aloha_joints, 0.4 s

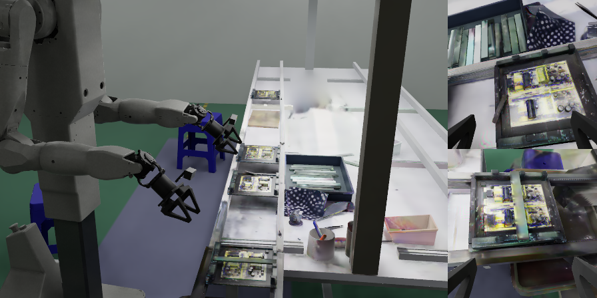R joints 6 -10 -1 97 -1 -41 0, 592 -305 222, 77 -9 -64, 1 -99 15, 89. L joints -6 9 1 -97 -1 40 -1, 592 302 224, 78 12 -62, 1 -98 -18, 89. Torso joints -65. Base. Head 0 51. Camera 1016 -1586 921, -23 91 -34, 97 25 0
[-0.110, 0.153, 0.010, -1.694, -0.018, 0.695, -0.019, 0.99, 0.103, -0.170, -0.013, 1.686, -0.016, -0.711, 0.002, 0.99, -0.065, 0.000, 0.000, 0.000, 0.000, 0.889]

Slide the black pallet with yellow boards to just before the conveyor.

[-0.109, 0.153, 0.010, -1.694, -0.018, 0.695, -0.019, 1.00, 0.103, -0.170, -0.013, 1.686, -0.016, -0.711, 0.002, 0.99, -0.065, 0.020, -0.004, -0.016, 0.000, 0.889]
